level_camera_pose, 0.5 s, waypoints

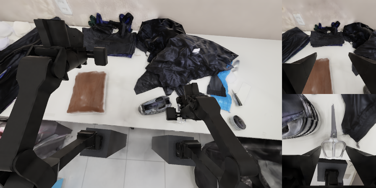R 221 618 111, 1 100 2, 100 -1 1, 63. L -209 381 334, 6 63 77, 100 1 -8, 86. Camera 667, 1 93 36, 100 -1 0
R555654278501600502600499501063 L448595334506563577600501492086

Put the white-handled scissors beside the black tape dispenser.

R555661278501600502600499500054 L448595334505563578600501492086
